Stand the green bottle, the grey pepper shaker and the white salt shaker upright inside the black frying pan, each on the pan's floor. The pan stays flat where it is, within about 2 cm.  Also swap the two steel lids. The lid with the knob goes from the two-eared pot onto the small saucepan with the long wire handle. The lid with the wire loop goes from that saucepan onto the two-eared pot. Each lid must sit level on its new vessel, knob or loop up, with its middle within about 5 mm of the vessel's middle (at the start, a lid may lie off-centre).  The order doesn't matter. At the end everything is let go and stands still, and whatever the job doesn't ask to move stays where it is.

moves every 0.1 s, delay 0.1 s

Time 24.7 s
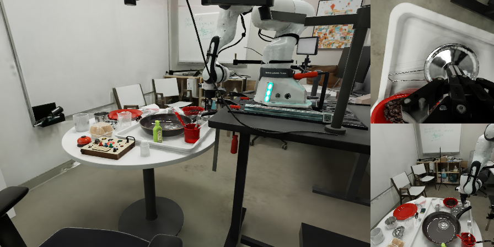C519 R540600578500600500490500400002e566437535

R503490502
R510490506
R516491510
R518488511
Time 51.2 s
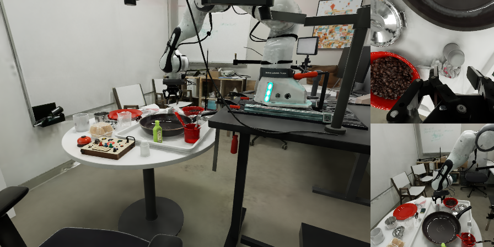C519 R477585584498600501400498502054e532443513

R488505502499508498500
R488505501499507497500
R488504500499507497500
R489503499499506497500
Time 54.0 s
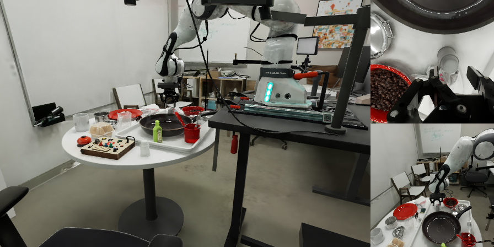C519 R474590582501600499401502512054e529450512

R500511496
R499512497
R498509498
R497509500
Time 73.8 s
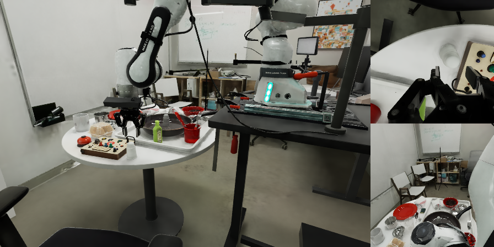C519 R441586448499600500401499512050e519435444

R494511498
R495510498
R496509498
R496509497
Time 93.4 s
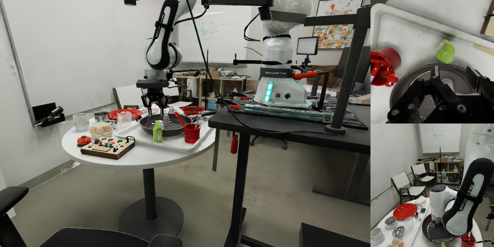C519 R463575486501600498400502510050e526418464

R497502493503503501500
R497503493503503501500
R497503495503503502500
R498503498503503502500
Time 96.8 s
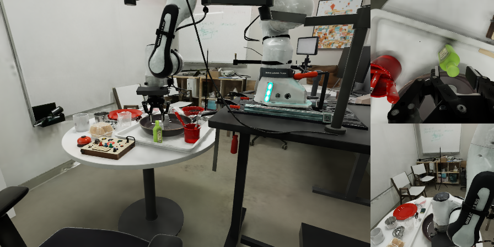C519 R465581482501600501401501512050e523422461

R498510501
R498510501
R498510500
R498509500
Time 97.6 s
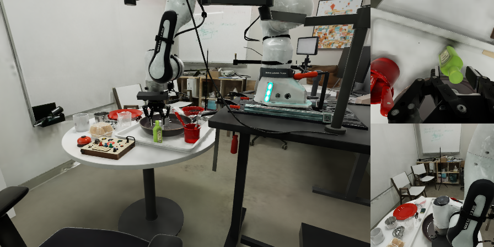C519 R465586482501600501401501513050e521426462

hold
hold
hold
hold
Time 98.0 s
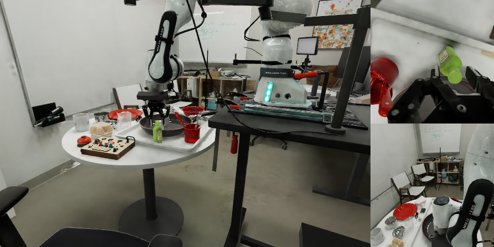C519 R464586483500600501401500512050e521426462

hold
hold
hold
hold
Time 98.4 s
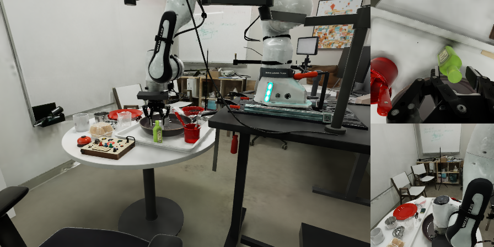C519 R464586483500600500401500512050e521426463

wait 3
R500499500500500500460
R500499500500500500460
R500499500500500500460
R500499500500500500463
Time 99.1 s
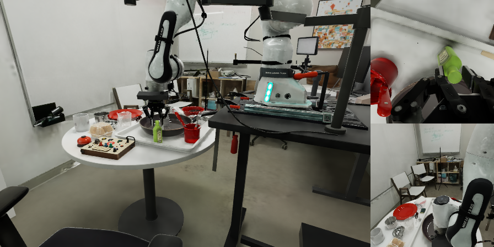C519 R464586483500600500401500512027e521426463

R500499500500500500474
R501500500500500500480
R501500500500500500481
R501500500500500500481
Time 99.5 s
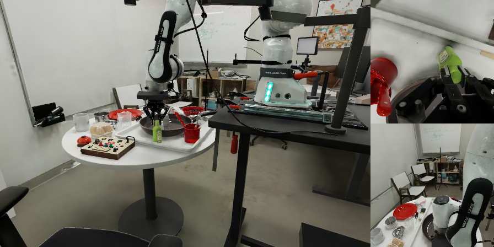C519 R464586483500600500401500512019e521425462

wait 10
R501495498
R500490496
R498482488
R496475481
R493464470
R493456463
R500444476500502497490
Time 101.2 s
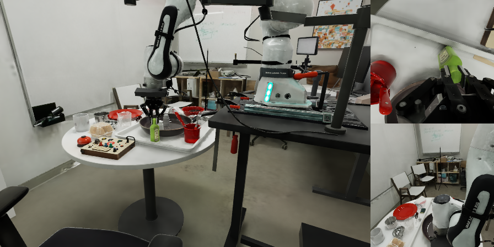C519 R461580477498600501401498510019e524421460

R506434491499502497490
R516442514499503497490
R525454532500503497490
R529468540500502496490
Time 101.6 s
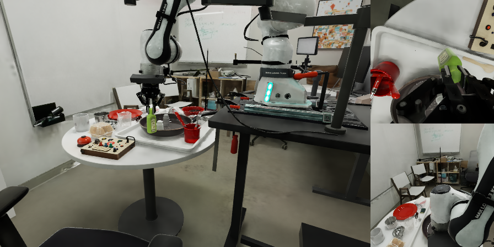C519 R460564476497600500401497512019e531412457

R531481542500500496490
R530489542500499496490
R527492541499499497490
R525493541500499497490
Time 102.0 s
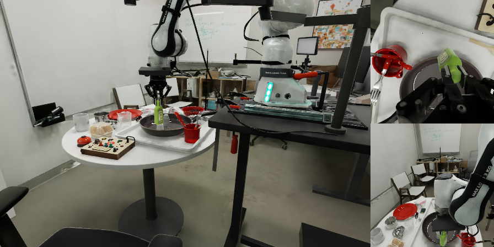C519 R469561490498600500401498513019e536407462

R524493542
R522493541
R522494542
R521495543
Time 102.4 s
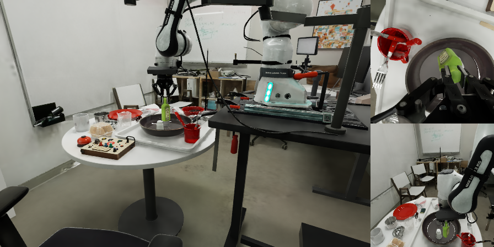C519 R475561502500600500401500513019e537406468

R520495542
R519503541
R518511538
R515517534
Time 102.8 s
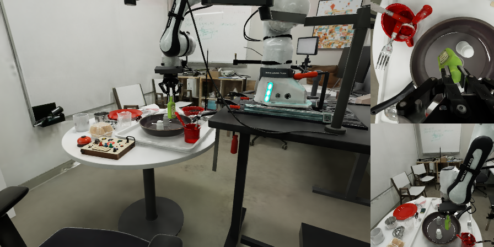C519 R482562515500600500401500513019e538407475

R509530524
R503539516
R498540509
R494539506
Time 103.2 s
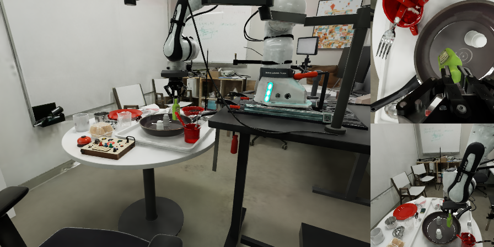C519 R487569520501600500401501512019e535410480

R491534505
R490529505
R490524505
R491520505
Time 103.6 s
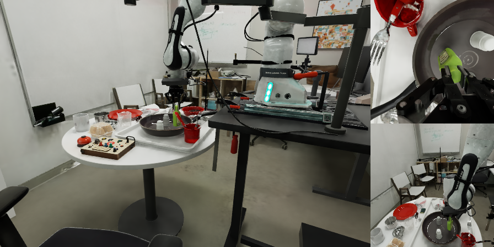C519 R487578520501600500401501512019e531416483

R491515505
R492513504
R492513504
R492514504
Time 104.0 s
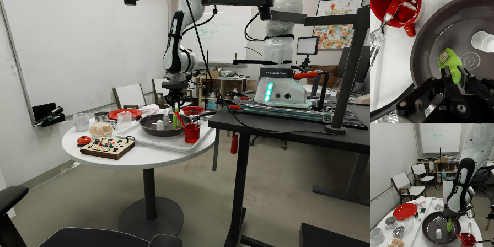C519 R487581521501600500401501512019e529419485

R493515504
R493513504
R493510504
R493507504
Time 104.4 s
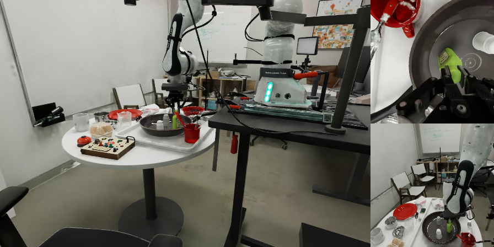C519 R487583521501600500401501512019e528421486

R493505504
R494504503
R497503502
R499502501
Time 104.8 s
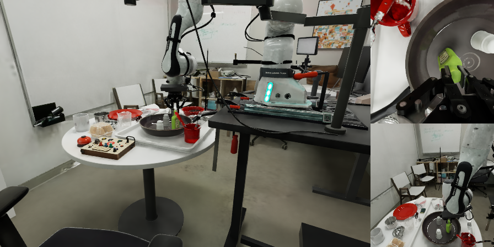C519 R485584522500600500401500512019e527422486

hold
hold
hold
hold
R501499499499500500532
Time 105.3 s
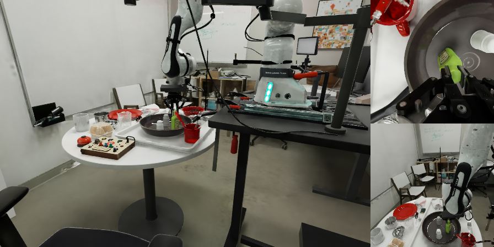C519 R485584522500600500401500512019e527423486

R501499499499500500532
R501499499499500500532
R501500498499500500522
R501499499500500500512
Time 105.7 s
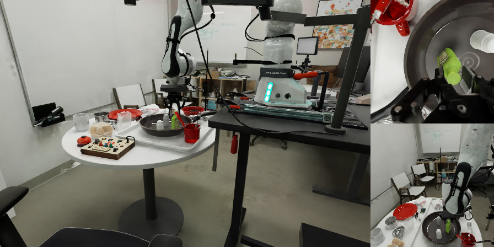C519 R485585522500600500401500512047e527423487

hold
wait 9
R500492500
R500485500
R500470500
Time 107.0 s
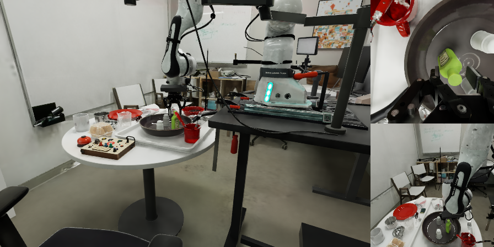C519 R485584522500600500401500512051e528421486

R501456499
R502443497
R503434495
R505440494
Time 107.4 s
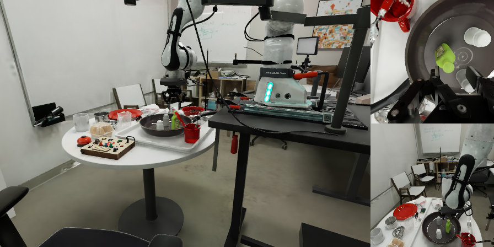C519 R483572523498600501401498511051e533414482

R506450494
R508468494498501498500
R508484496499501497500
R507494497499501497500
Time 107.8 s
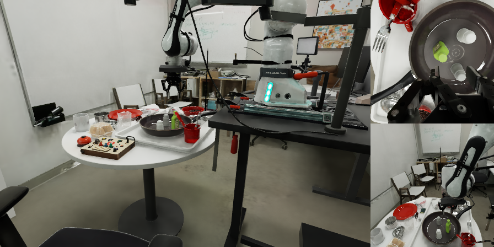C519 R483560522497600500401497511051e539406478

R506498498500501497500
R504499499500501497500
R503498499
R501498500
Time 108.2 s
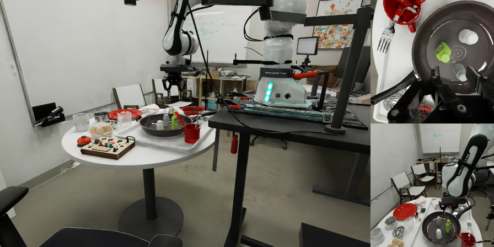C519 R485560522499600500401499511051e540405478

R500497500
R499497501
R499498501
hold
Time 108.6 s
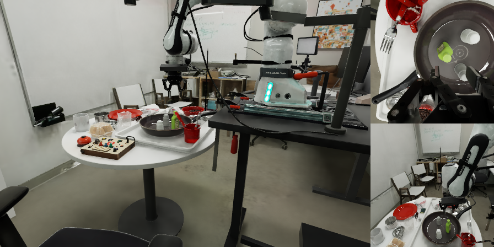C519 R485559522500600500401500512051e541405478

hold
hold
hold
hold
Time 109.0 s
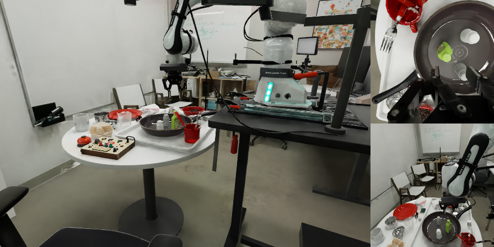C519 R485559522500600500401500512051e541404478

hold
hold
hold
hold
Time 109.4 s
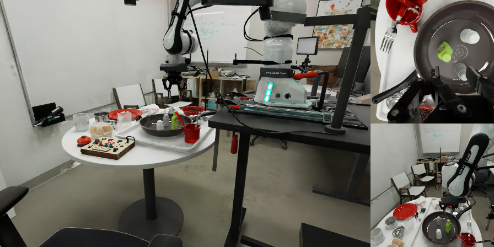C519 R485559522500600500401500512051e541404478

hold
hold
hold
hold
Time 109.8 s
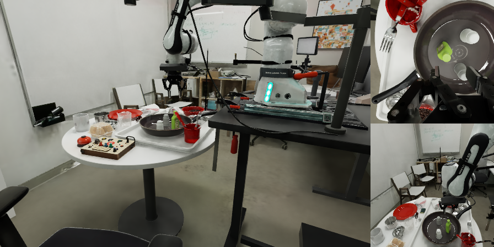C519 R485559522500600500401500512051e541404478

done
